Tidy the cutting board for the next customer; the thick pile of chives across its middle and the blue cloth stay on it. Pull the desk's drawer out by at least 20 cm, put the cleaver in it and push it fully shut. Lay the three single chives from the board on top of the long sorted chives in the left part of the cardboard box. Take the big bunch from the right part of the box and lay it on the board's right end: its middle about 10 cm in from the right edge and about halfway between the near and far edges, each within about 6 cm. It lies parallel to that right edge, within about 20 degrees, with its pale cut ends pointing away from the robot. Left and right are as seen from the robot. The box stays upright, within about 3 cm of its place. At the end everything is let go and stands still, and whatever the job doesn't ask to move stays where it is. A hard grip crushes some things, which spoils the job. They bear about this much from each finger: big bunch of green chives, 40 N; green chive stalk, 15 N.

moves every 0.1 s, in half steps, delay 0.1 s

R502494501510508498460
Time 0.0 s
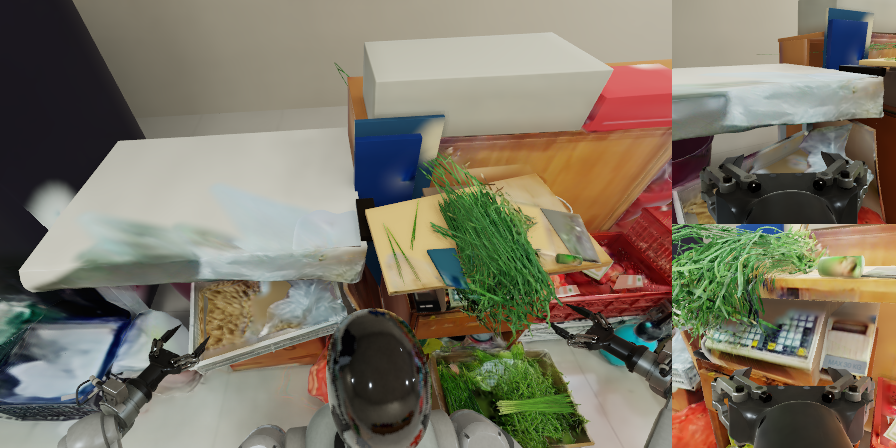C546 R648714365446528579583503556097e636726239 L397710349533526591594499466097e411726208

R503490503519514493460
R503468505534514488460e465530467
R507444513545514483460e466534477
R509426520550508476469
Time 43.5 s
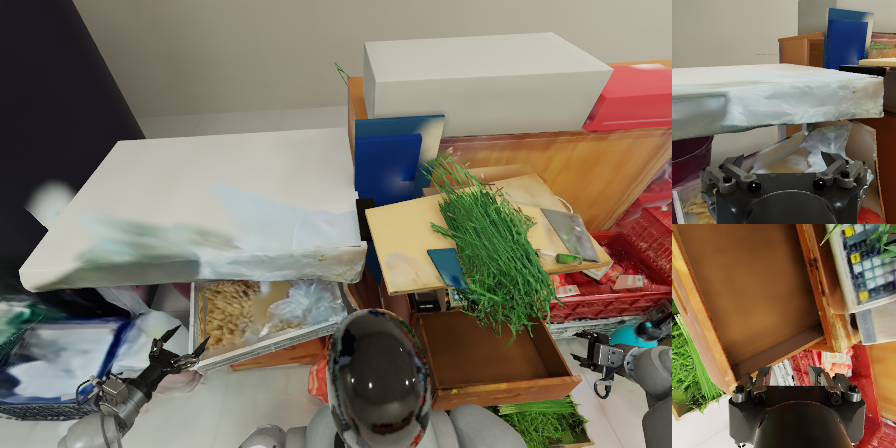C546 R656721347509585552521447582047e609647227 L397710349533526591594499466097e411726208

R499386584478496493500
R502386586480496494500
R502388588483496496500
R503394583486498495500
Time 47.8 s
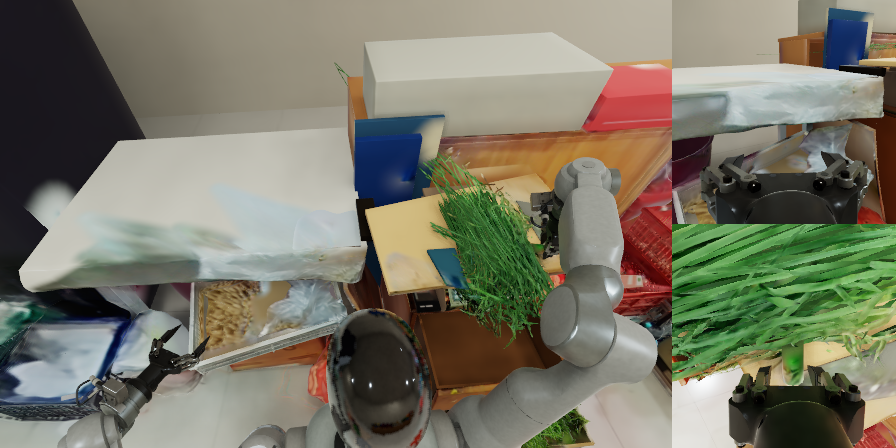C546 R642686396521596517518479596047e592616300 L397710349533526591594499466097e411726208

hold
hold
R500500500500500500460
R500498500500500500460
R500500498500500500466
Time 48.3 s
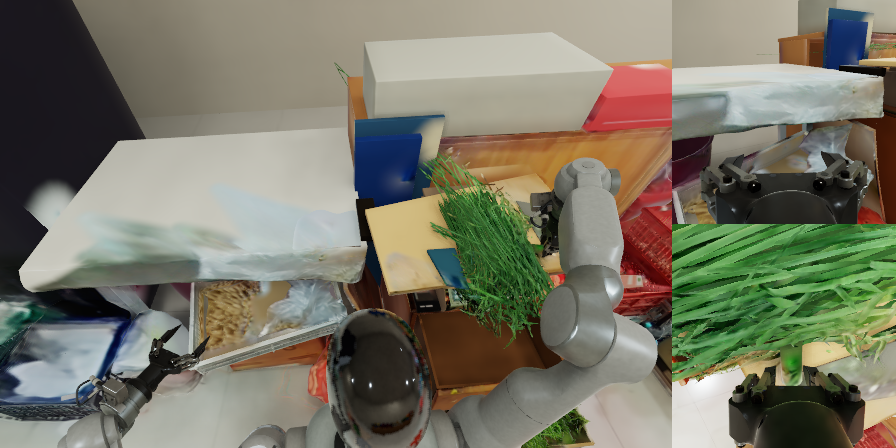C546 R642686396521596517518479596032e592616300 L397710349533526591594499466097e411726208

R500500500500500500471
R500496500500500500471
R500494500500500500471
R500484502e487498507
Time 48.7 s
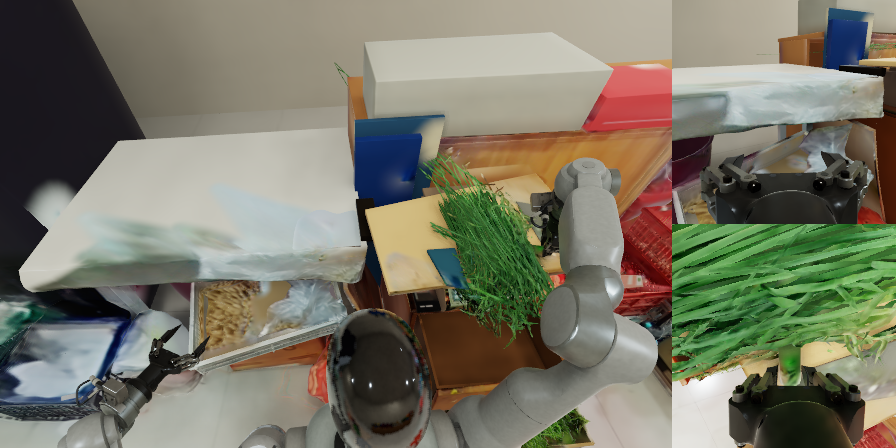C546 R642686396521596516519480596030e592616300 L397710349533526591594499466097e411726208

R501474504e486498510
R503460503
R503452505
R502466508
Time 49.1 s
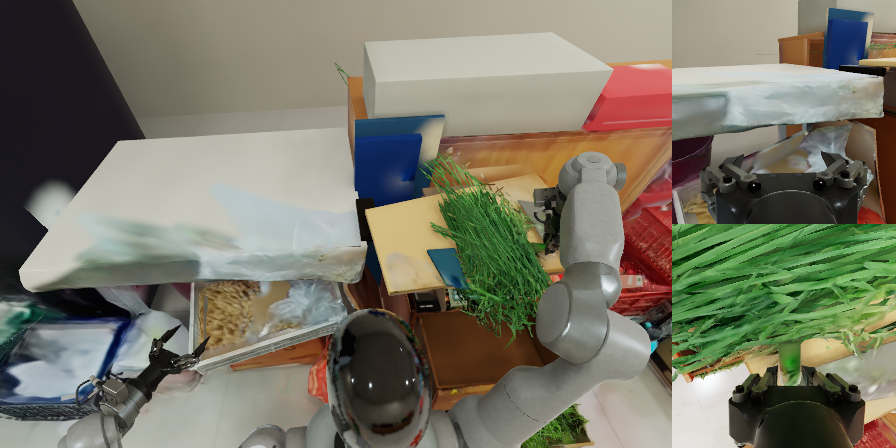C546 R642681395520597515519481596030e591616301 L397710349533526591594499466097e411726208

R500484508
R497494505
R497494505
R497494505
R497494505
R499494504
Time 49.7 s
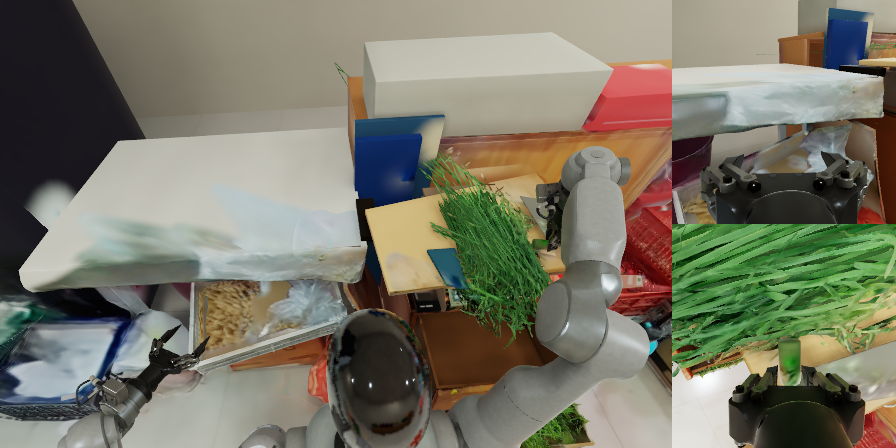C546 R642679396521597516519480596030e591616301 L397710349533526591594499466097e411726208

R501496504
hold
hold
hold
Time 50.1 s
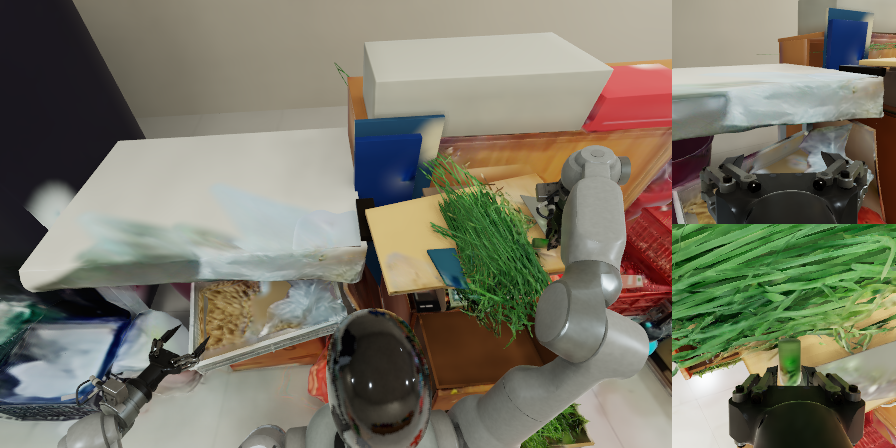C546 R642678396521596517518480596030e590616301 L397710349533526591594499466097e411726208

hold
R520496489500506490490
R542490478500510482490
R577486461497512472490
R603486457496512466490
R612494443494508465490
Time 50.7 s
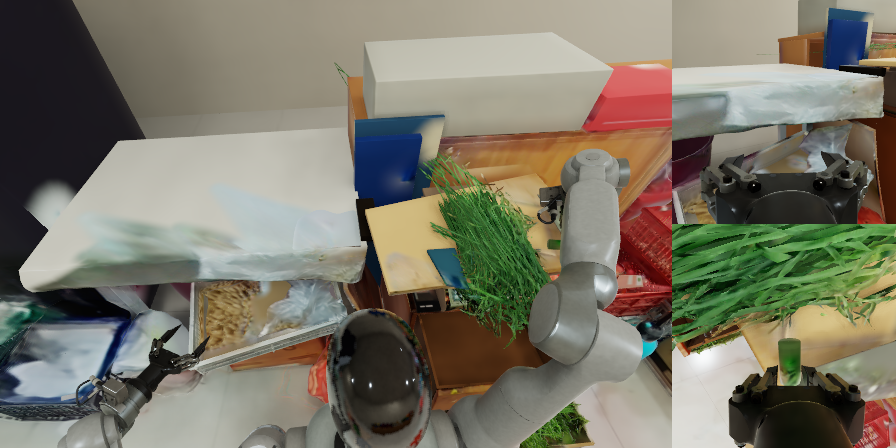C546 R654676392537592515520476595030e587614299 L397710349533526591594499466097e411726208

R612500434492504467490e507496470
R607510421489500470490e522498456
R602522420488494476490
R591538408483490481490
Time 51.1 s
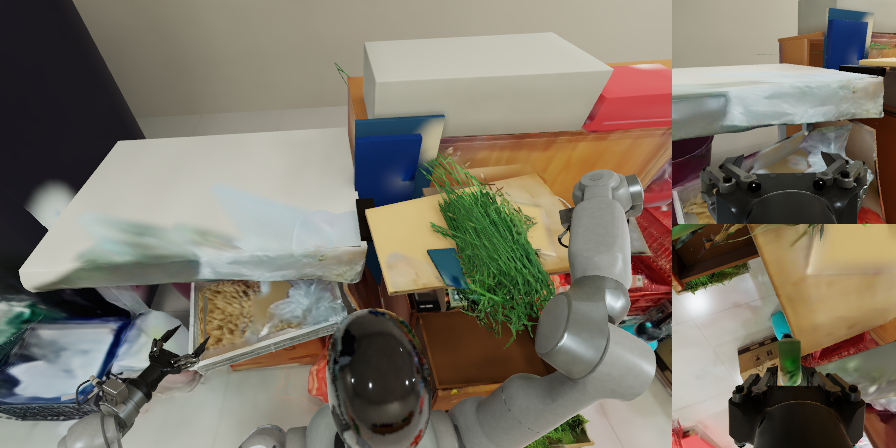C546 R677674379560580510514477596030e587614292 L397710349533526591594499466097e411726208

R585542400481486482490
R569554393476480487490e540510417
R558564388473478492490e546516407
R539582396470470497490
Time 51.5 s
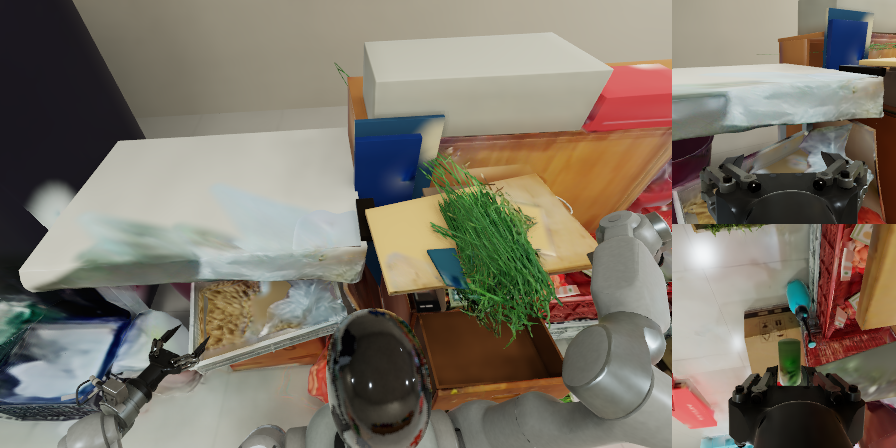C546 R695681359569572508498491600030e591614279 L397710349533526591594499466097e411726208

R526588393465466498490
R507596398461462501490
R490600408460458503490e524532412
R467604430461454507490e525534416
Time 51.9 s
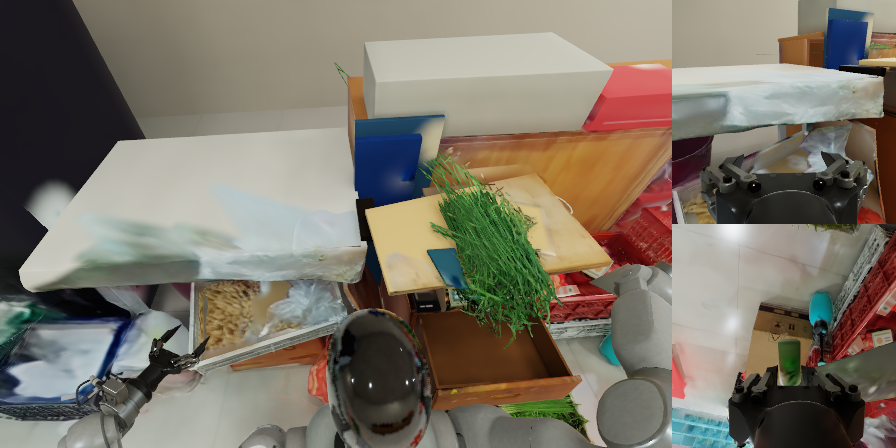C546 R700696339569572508471518594030e595618263 L397710349533526591594499466097e411726208

R451604450463452509490
R434602473466450512490
R423598487470448513490
R408594512479446517490e505518470
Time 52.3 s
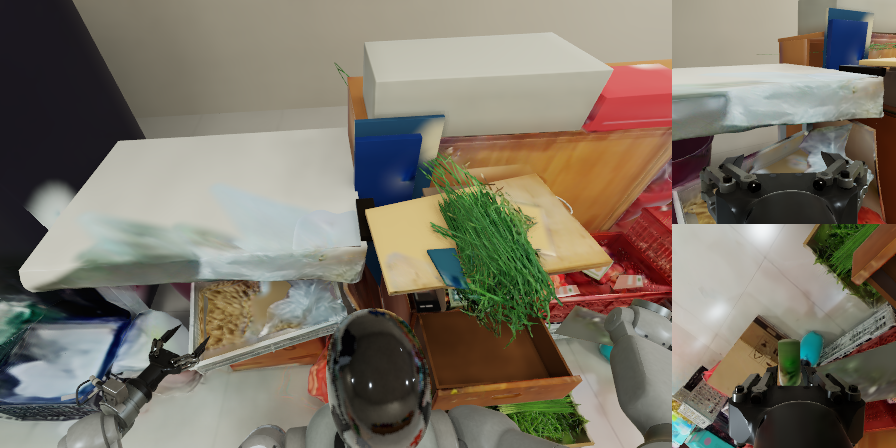C546 R690715330562578513438538569030e599625248 L397710349533526591594499466097e411726208

R397590526485446524490e505510486
R401578532490450527490
R401572544497452531490
R396574556503454540490e548526503
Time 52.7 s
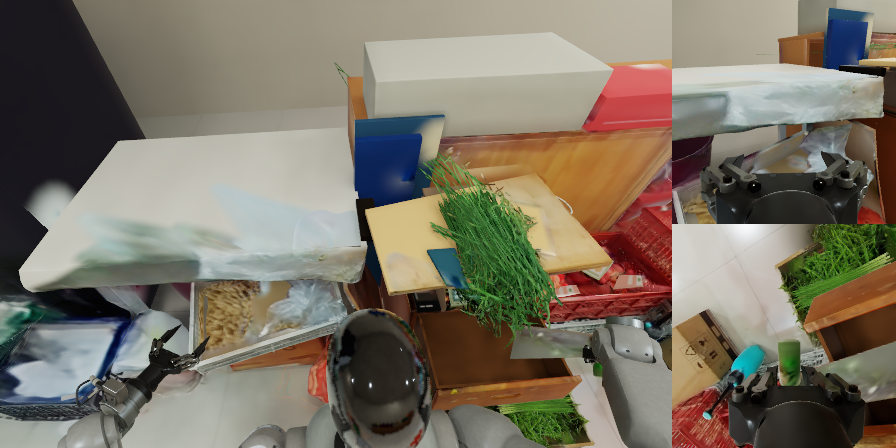C546 R669732336539588525411530535030e603630243 L397710349533526591594499466097e411726208

R396574557507458546490e548512530
R410576546505466548490
R412584546504470552490
R422598537496482544490e572512596
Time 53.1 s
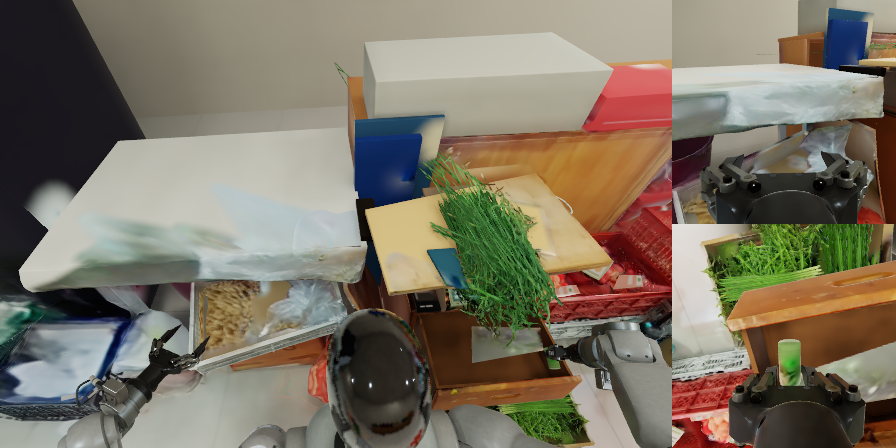C546 R648747347499594535400496507030e615635248 L397710349533526591594499466097e411726208

R435610528486494536490e561498627
R460602505475504516490
R477586506473510500490
R483562506484504500490e509492588
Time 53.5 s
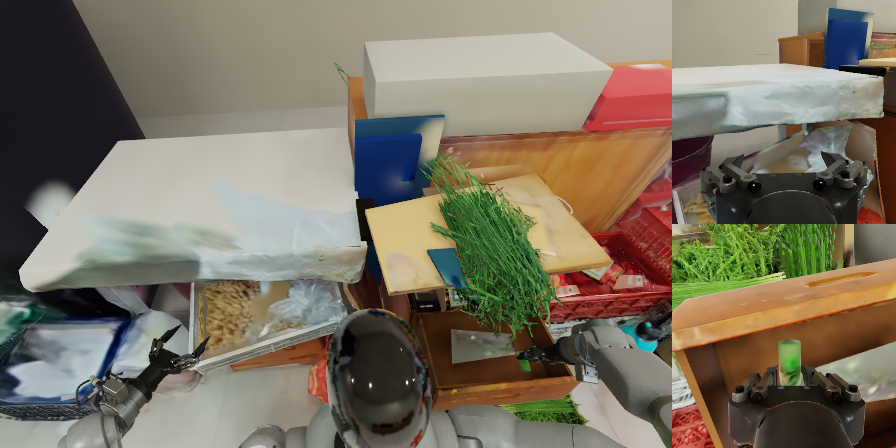C546 R639766351482595524403479508030e627637267 L397710349533526591594499466097e411726208

R483550506e498486577
R500540498
R498534499
R494524499e503502522
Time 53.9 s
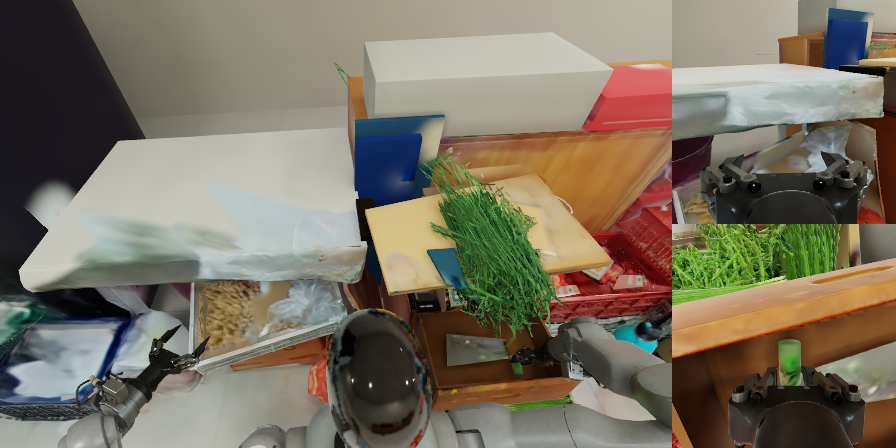C546 R638776352482596520403480510030e628637279 L397710349533526591594499466097e411726208

R493512497e496496517
R496502499
R496500501
R496500501
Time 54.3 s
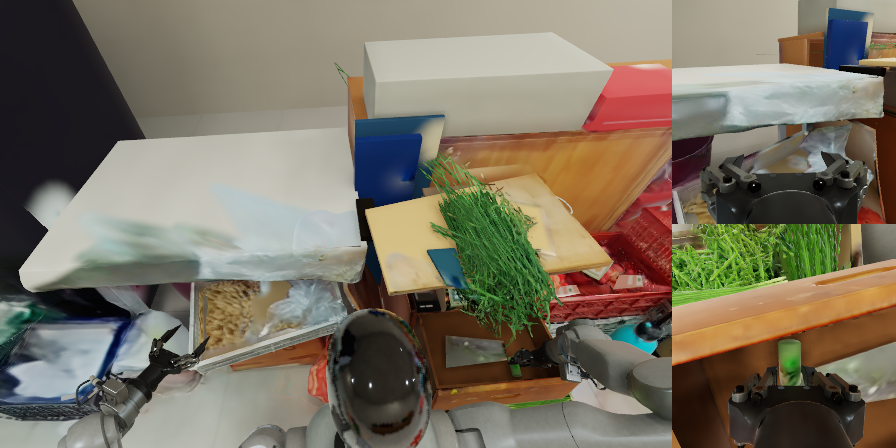C546 R637778351481596519403479510030e629637281 L397710349533526591594499466097e411726208

R496500501
R496500499
R496500499
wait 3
R500496500500500498521
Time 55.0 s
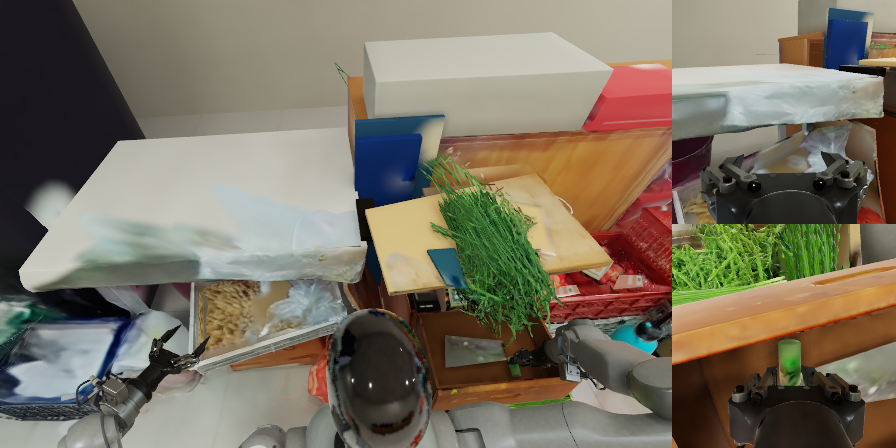C546 R637778351481596519403479510030e628637281 L397710349533526591594499466097e411726208

R500490500500500498521
R500472500500500500518
R501460498500500500505e462464513
R514438497506508507500e453458501
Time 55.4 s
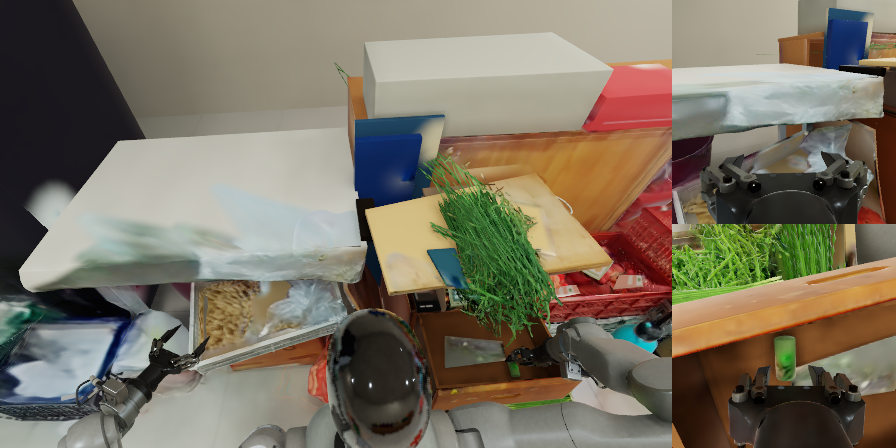C546 R636774352481596520403478510049e626634280 L397710349533526591594499466097e411726208

R524422490511514512500
R549410466509520504500
R556406441505524497500e415446463
R555422413510534500500e412452451
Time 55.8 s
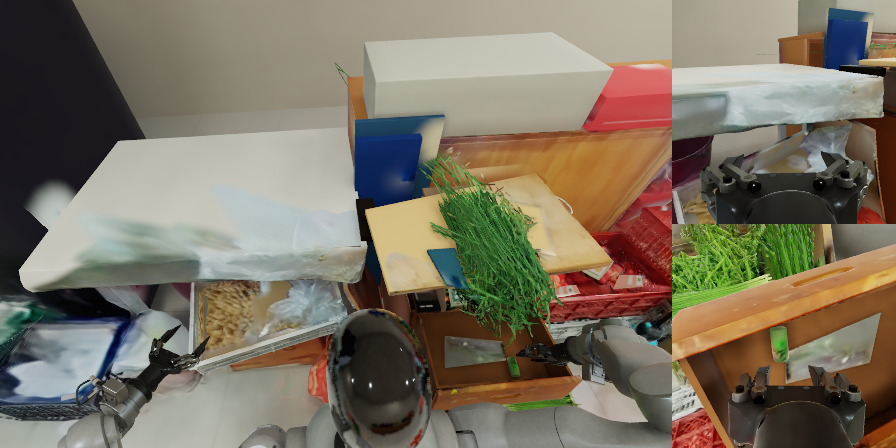C546 R640757348477593529406471517049e616627274 L397710349533526591594499466097e411726208

R547442388514542505500
R542490381517546512500
R540526390518548516500
R533564414512542516500
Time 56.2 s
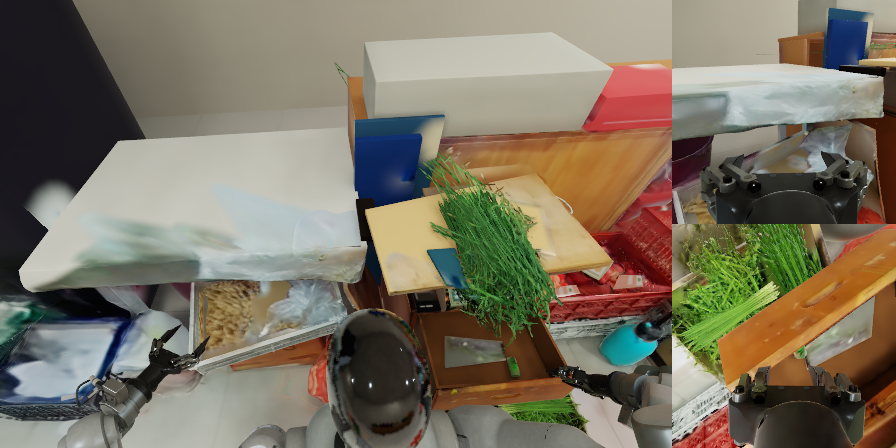C546 R650748329483587546416463539049e605623261 L397710349533526591594499466097e411726208

R531586441509534510500
R513574487506520509500
R500550518503510505500e542522511
R494524543e528510522
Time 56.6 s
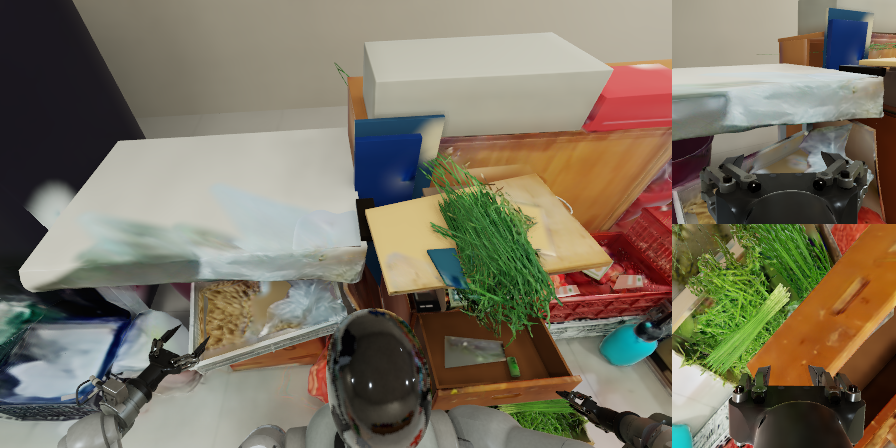C546 R656760322489582556428454552049e611629254 L397710349533526591594499466097e411726208

R489514550
R485504577
R483504592
R480504607
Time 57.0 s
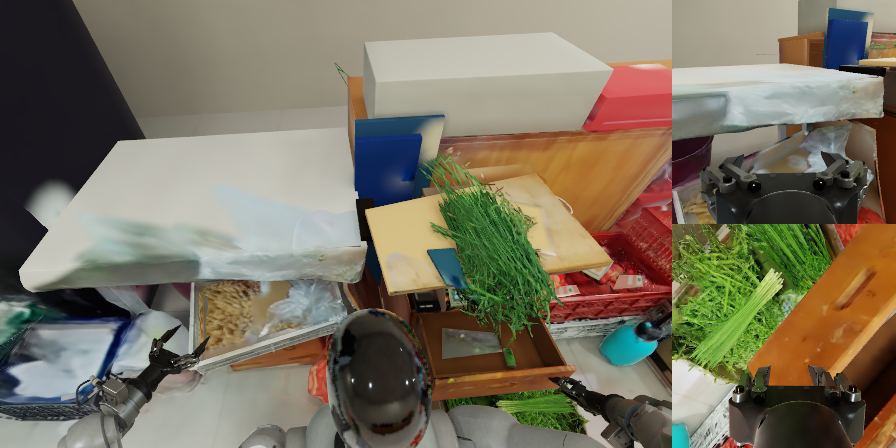C546 R656762334490583556429455554049e616630259 L397710349533526591594499466097e411726208

R478504614
R479502618
R479502618e536516555
R480502616e534518558
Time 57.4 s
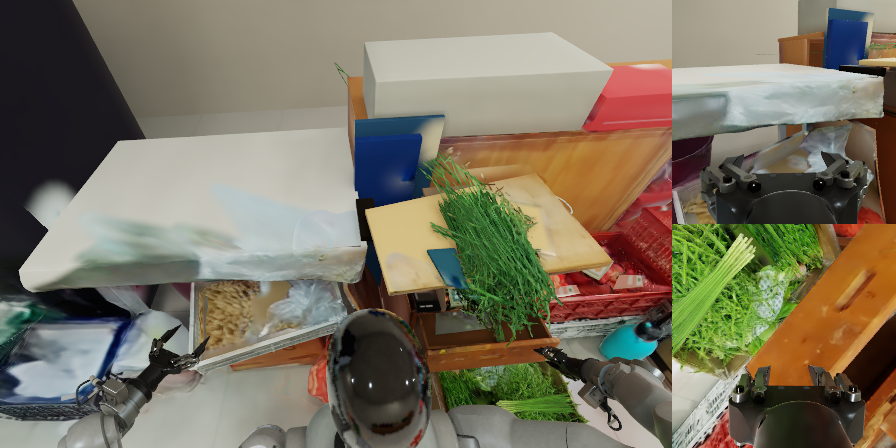C546 R653762355490583555429455554049e622633266 L397710349533526591594499466097e411726208

R482502613
R485500592
R487500573
R491502547
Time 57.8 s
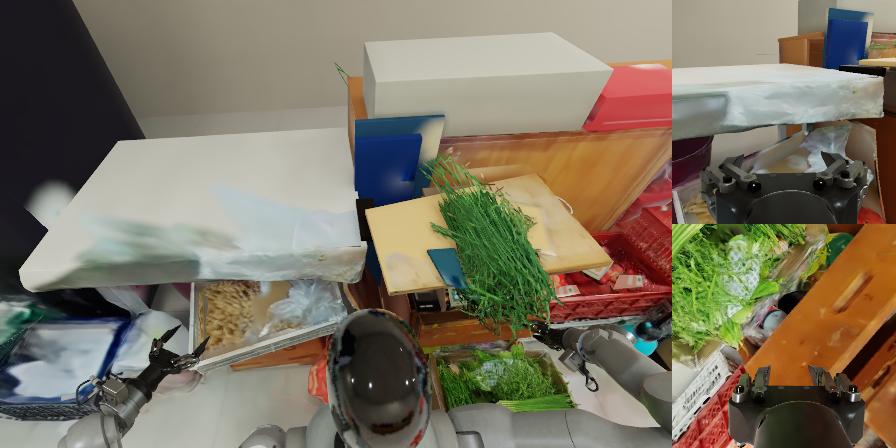C546 R651762375489582556429454553049e628636276 L397710349533526591594499466097e411726208

R492502537
R494504526
R495504524
R497502513
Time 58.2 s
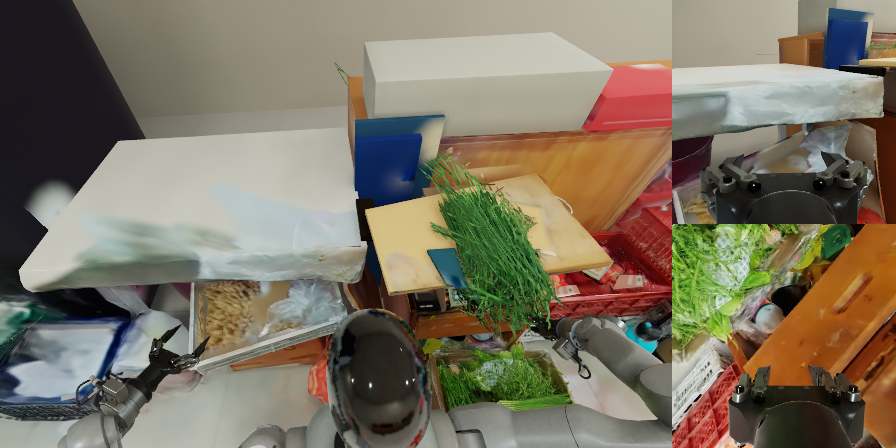C546 R650763381489583555428455553049e630638279 L397710349533526591594499466097e411726208

R497498513
R497496497
R498496482
R503498454
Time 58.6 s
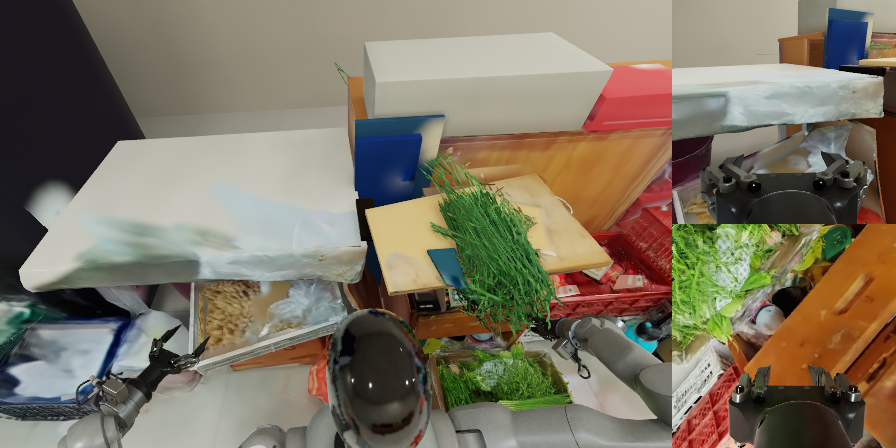C546 R650763381488582556429454553049e630638279 L397710349533526591594499466097e411726208

R510504428
R508506449
R503506479
R499504496
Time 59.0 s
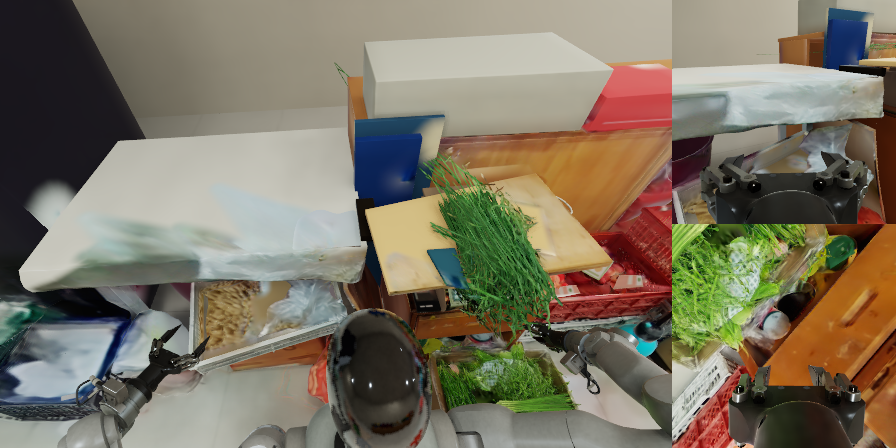C546 R651762372488582556429454553049e627636275 L397710349533526591594499466097e411726208

R499504496
R501504496
R501504496
R500502498
R500502498
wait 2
R503510479492510502516
R508518457484520504516
R519542434473530506511
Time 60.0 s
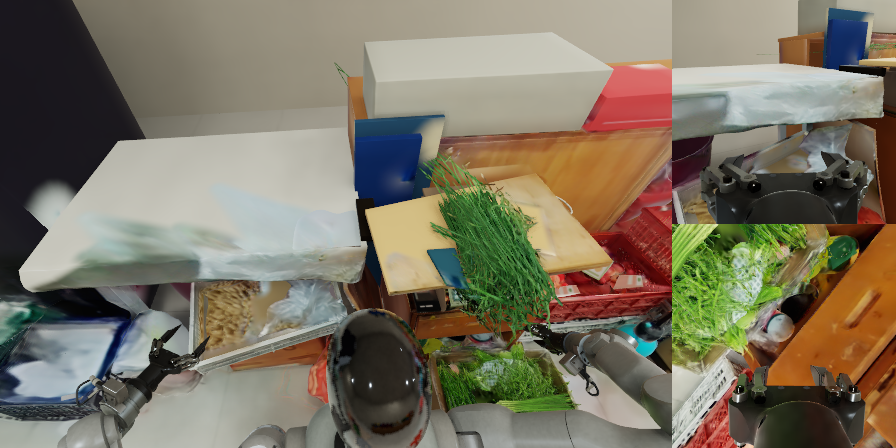C546 R651764369490584554432455558058e627635276 L397710349533526591594499466097e411726208

R529564421465538508500
R533576414459540510500
R535580414456540515500
R536570411457538516500
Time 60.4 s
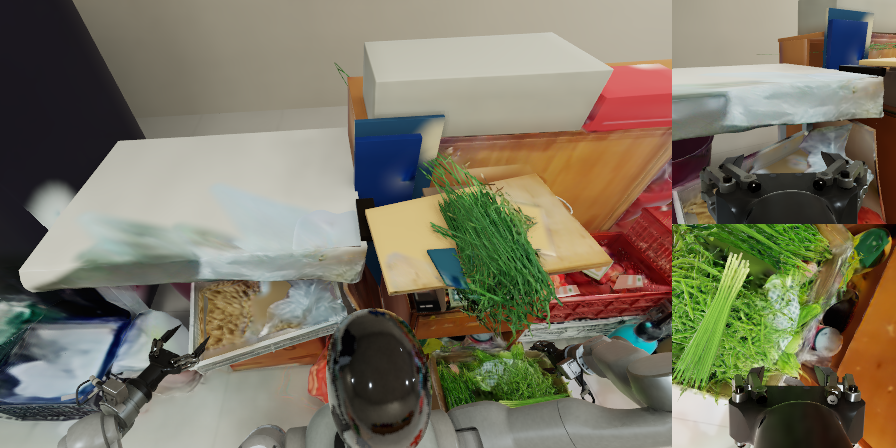C546 R657777352496595531456470585065e626634284 L397710349533526591594499466097e411726208

R538562409458538514500
R537554415466536512500
R533550422472534511500
R526540445480526511500
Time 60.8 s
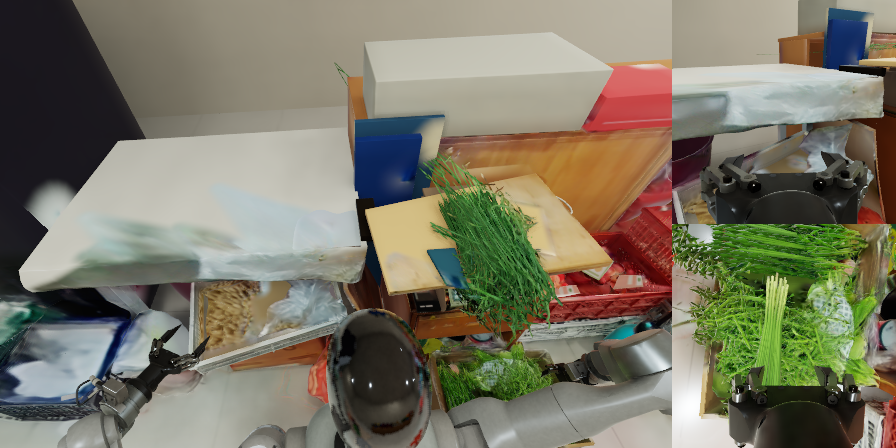C546 R663789334489599505484493598065e630640296 L397710349533526591594499466097e411726208

R515532470491516513500e535542492
R510518489497508507500e524526482
R504508499
hold
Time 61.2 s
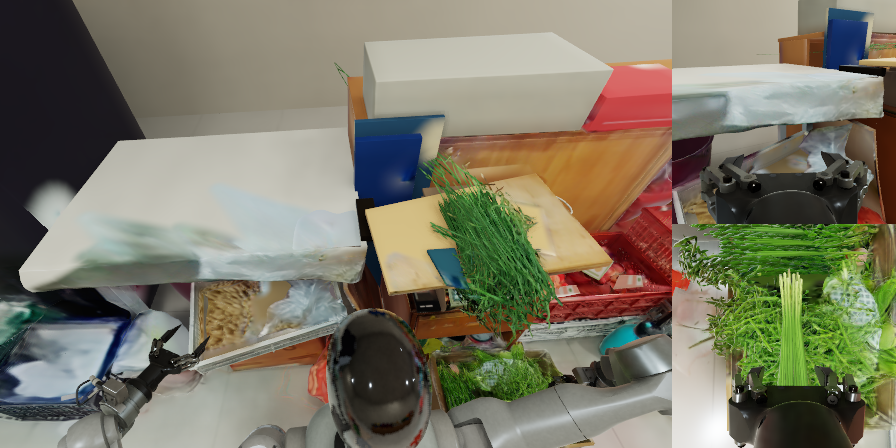C546 R666794328483599500494499600065e635646297 L397710349533526591594499466097e411726208

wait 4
R490516500
R478534503
R466550504
R464558504
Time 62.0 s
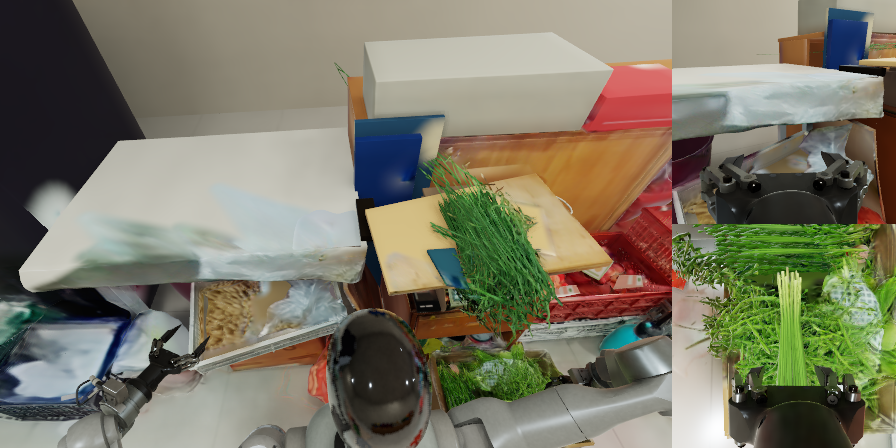C546 R664799328484599500495499600065e637648297 L397710349533526591594499466097e411726208

R470554503e526538490
R476548504e524536488
R484538504
R490532502
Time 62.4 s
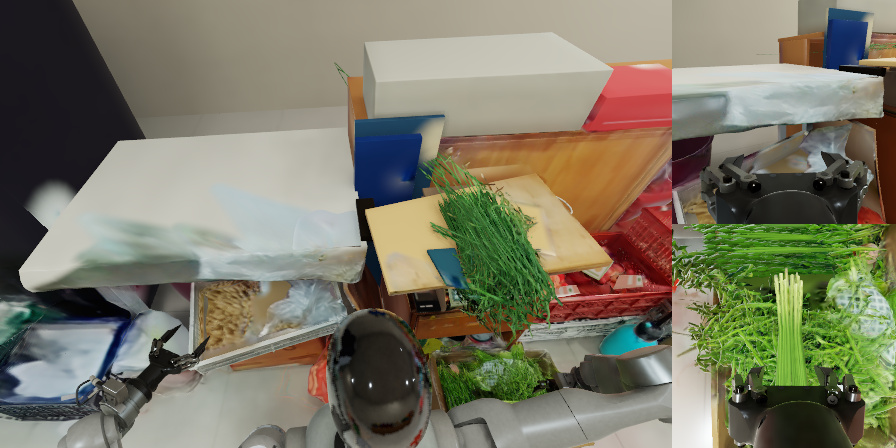C546 R659809329484599500495499600065e641655296 L397710349533526591594499466097e411726208

R497518503
R499506502
hold
hold
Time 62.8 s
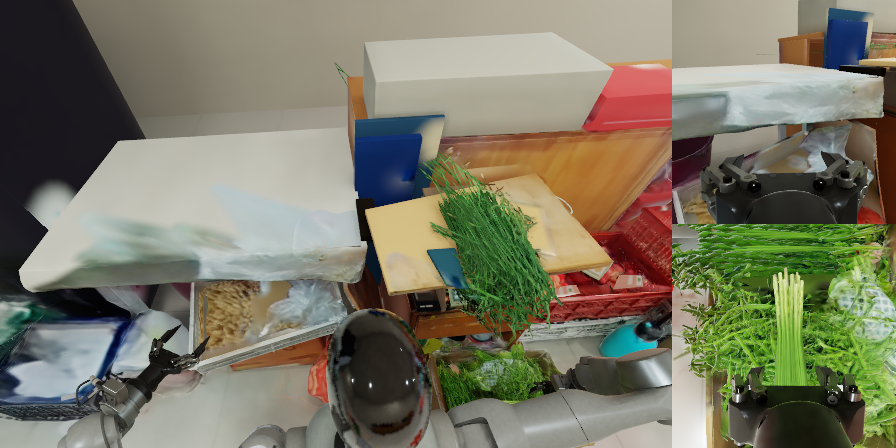C546 R659812329483599500495499600065e642658296 L397710349533526591594499466097e411726208

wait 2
R500500500500500500460
R500500500500500500460
R500500500500500500460
R500500500500500500466
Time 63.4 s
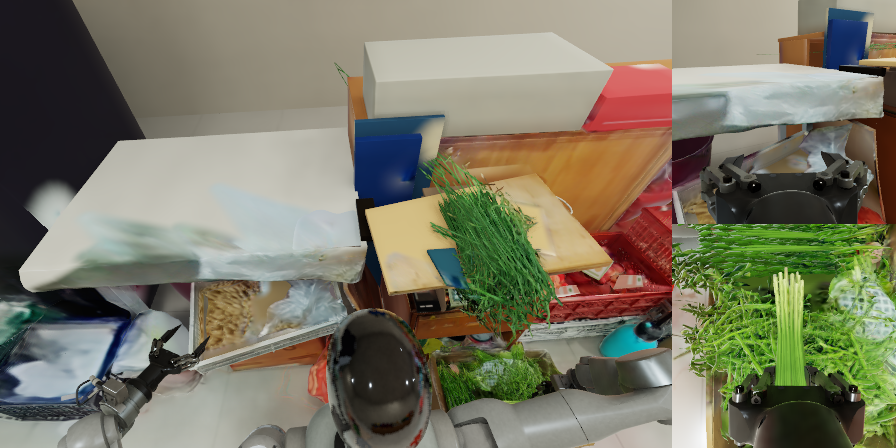C546 R659812329483599500494499600030e642658296 L397710349533526591594499466097e411726208

R501500498500500500475
R502500500500500500475
R502492500500500500475
R500484498
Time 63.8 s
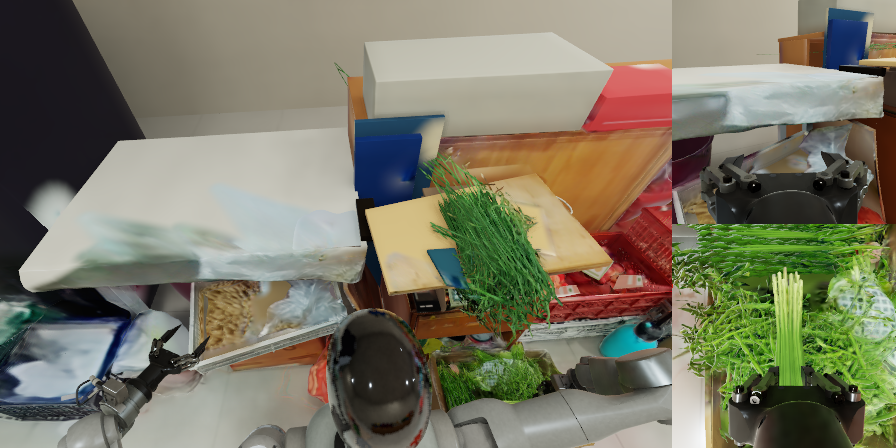C546 R659812329483599500494499600026e642657296 L397710349533526591594499466097e411726208

R500464500
R500450502
R503464503
R502486500
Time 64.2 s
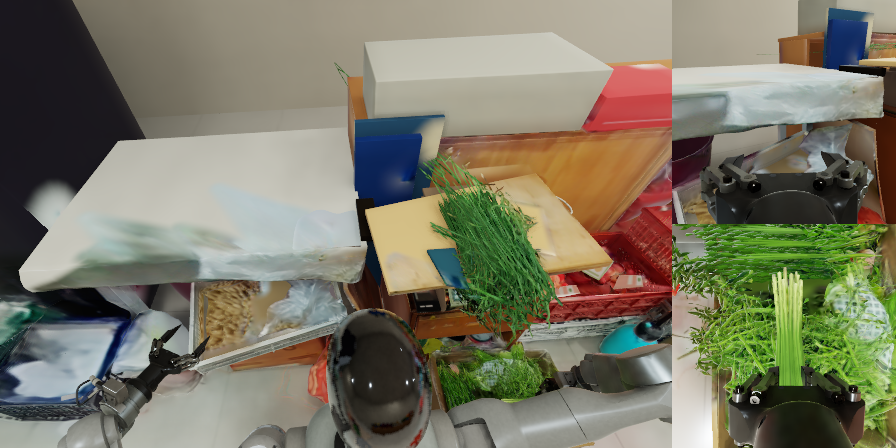C546 R659805329483599500494499600026e640653296 L397710349533526591594499466097e411726208

R498498499
hold
R499498502
R499498502
hold
R499474506502508501490
R500448508504518501490
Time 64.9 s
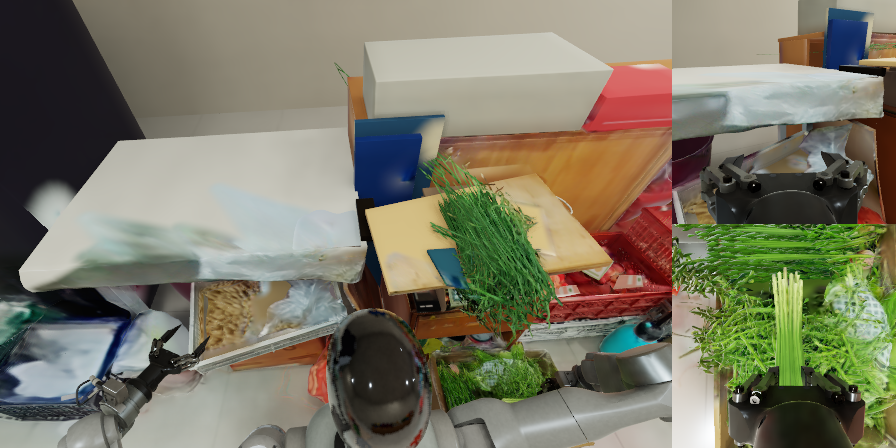C546 R658804329483598501496498600026e638650295 L397710349533526591594499466097e411726208

R511412514507530503490
R511390520510538506490
R518376524512542507490e451436450
R516372525513544509490e455446433
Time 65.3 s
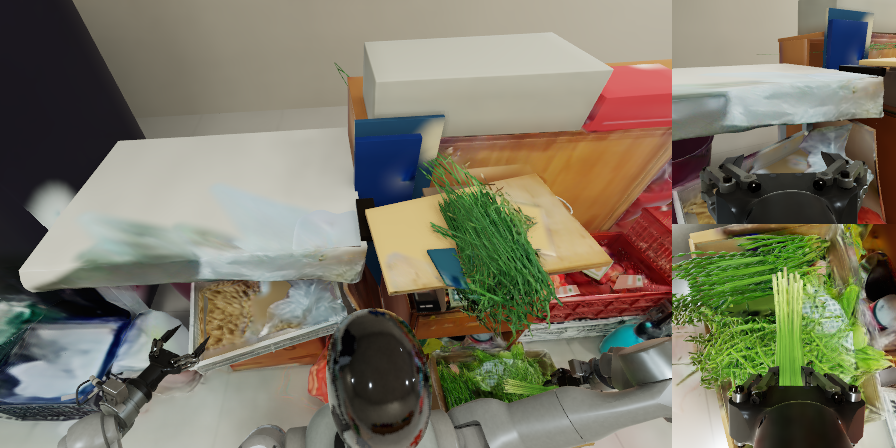C546 R658785334479597512520493598026e631640292 L397710349533526591594499466097e411726208

R517372529517540512490
R518370533520538514490
R518370531522536515490e470482408
R515370529525532517490e478496390
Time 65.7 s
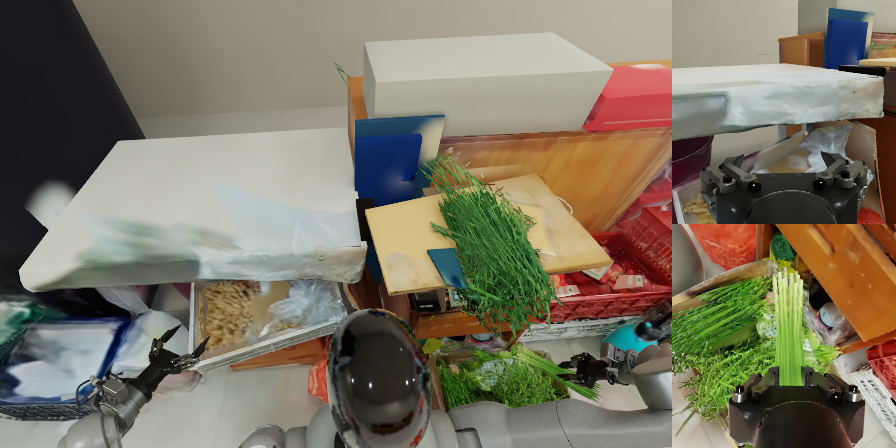C546 R660759341474591531550485586026e622631279 L397710349533526591594499466097e411726208

R510370535529530520490
R512370532531526519490
R511370530533522519490e487520411
R509370531535520518490e491530410
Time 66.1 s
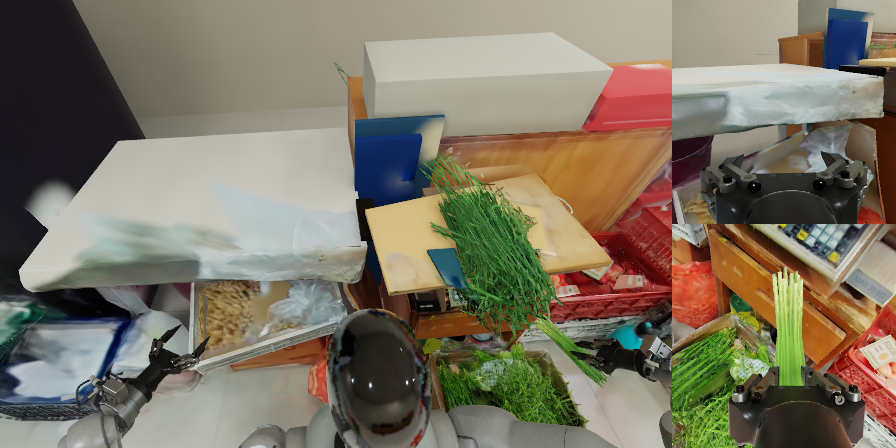C546 R661732348469577555569478569026e618631260 L397710349533526591594499466097e411726208

R505370538532518515490
R505372540526516512490
R504376552509518504490
R507384562495520497490
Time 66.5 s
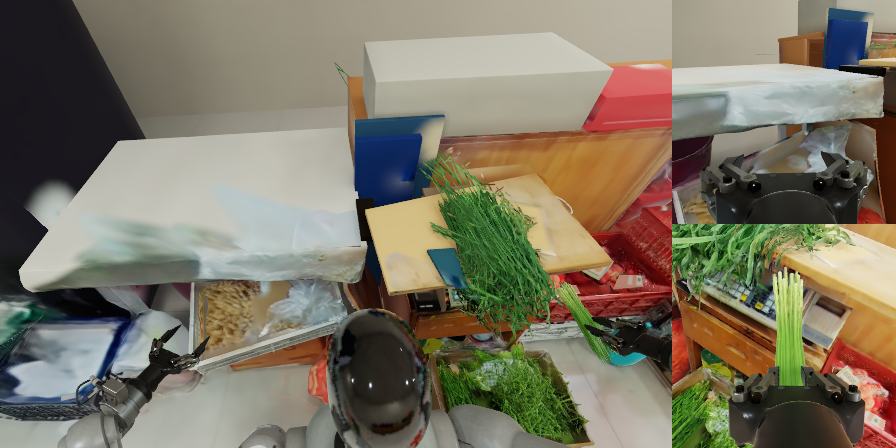C546 R661706356470561573580475554026e614633250 L397710349533526591594499466097e411726208

R501390584484524492490e448442558
R502400594472528488490e444436585
R497410608470526487490
R496418614472526486490
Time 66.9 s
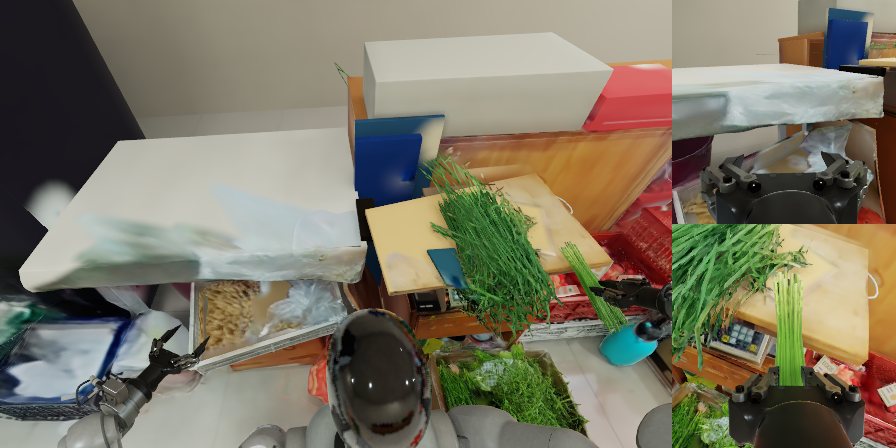C546 R663686373487573567589479540026e604622263 L397710349533526591594499466097e411726208

R495430618476522487490
R494432623480520486490
R493442627487516489490
R488446632492512492490e494518623
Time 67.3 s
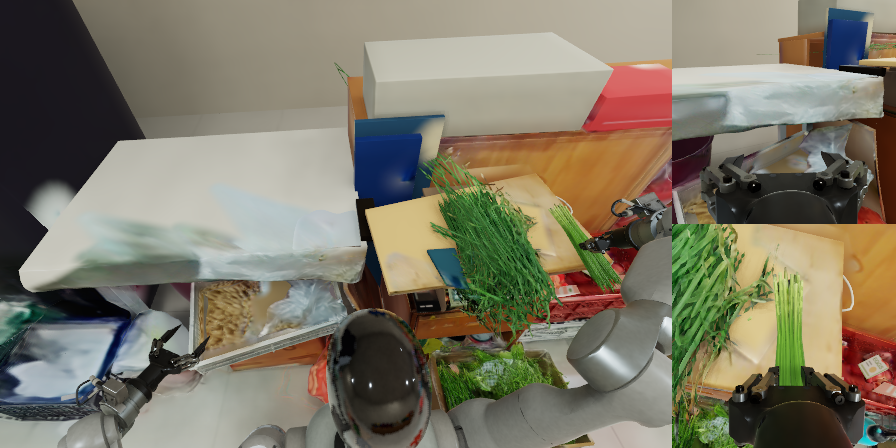C546 R662673397503584554594478528026e596616291 L397710349533526591594499466097e411726208

R488460630499510494490e505528610
R487468635507506496490
R490494605505506505490
R492514580503506512490
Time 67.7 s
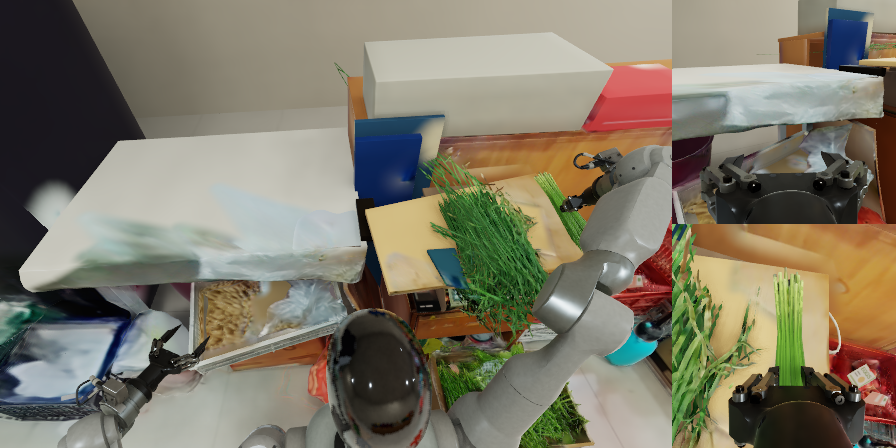C546 R658667422509585553595476522026e596621313 L397710349533526591594499466097e411726208

R500540545502504508490
R503558520
R497564507e486496503
R495564505e482498510
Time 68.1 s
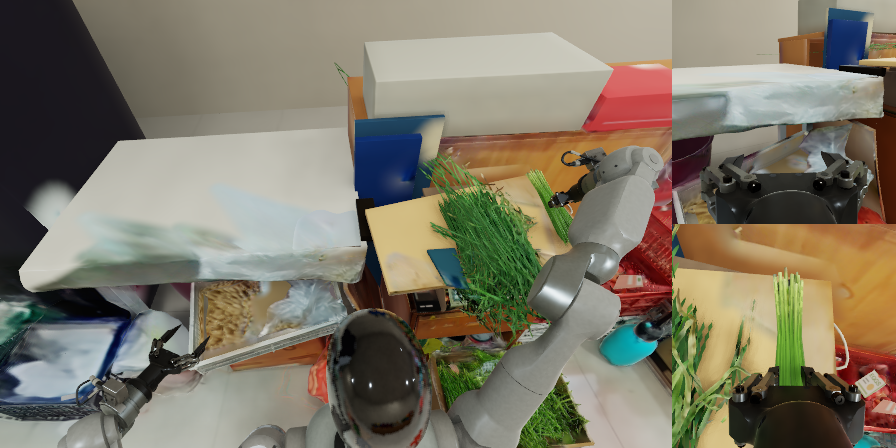C546 R658675432507584554596480519026e598625320 L397710349533526591594499466097e411726208

R502554500
R501550496
R501530496
R498514499e491500506
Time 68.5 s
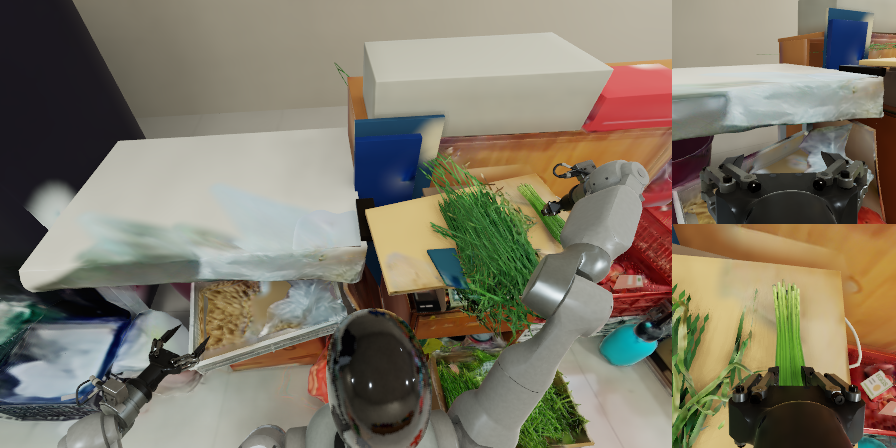C546 R657683432507584554596480519026e596625321 L397710349533526591594499466097e411726208

R500504500e491500506
R500504498
hold
hold
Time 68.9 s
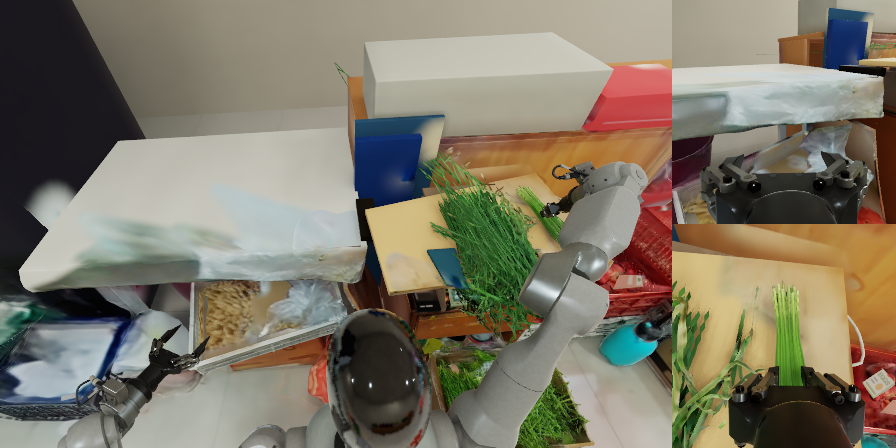C546 R657684432507584553596480519026e595625322 L397710349533526591594499466097e411726208

hold
R500498500500500500535
R500494498500500500535
R500480492500500500530
R501464485500502498511e480494503
